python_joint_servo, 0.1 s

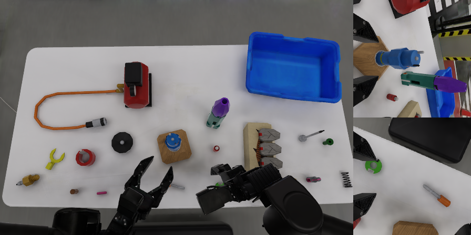R joints -35 -54 69 -127 26 42 69, 310 -127 58, 3 20 -98, 91 39 10, 56. L joints 104 130 43 -127 65 -21 57, 360 52 118, 76 -42 -50, -49 -87 0, 57. Camera 302 -1 849, 27 1 -96, 0 -100 -1
right.servo_j([-0.615, -0.940, 1.203, -2.220, 0.451, 0.734, 1.201])
right.gripper.move(0.056)
left.servo_j([1.818, 2.274, 0.758, -2.214, 1.129, -0.359, 0.989])
left.gripper.move(0.057)

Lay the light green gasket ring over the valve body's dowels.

right.servo_j([-0.737, -0.912, 1.344, -2.206, 0.616, 0.621, 1.380])
right.gripper.move(0.055)
left.servo_j([1.837, 2.270, 0.752, -2.199, 1.111, -0.374, 0.986])
left.gripper.move(0.058)
